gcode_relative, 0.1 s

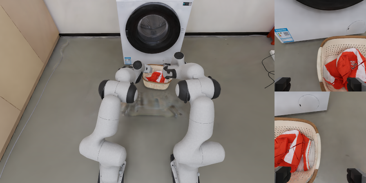R 741 -240 262, 31 -7 -95, -20 -98 1, 77. L 770 50 248, 57 -10 -81, -18 -98 0, 78. Camera -200 39 1307, 57 4 -82, 2 -100 -3

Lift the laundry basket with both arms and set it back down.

T1 G91 G1 X0.0 Y0.0 Z0.0 A0.0 B0.0 C0.0 S78.0
T2 G91 G1 X0.0 Y0.0 Z0.0 A0.0 B0.0 C0.0 S77.6
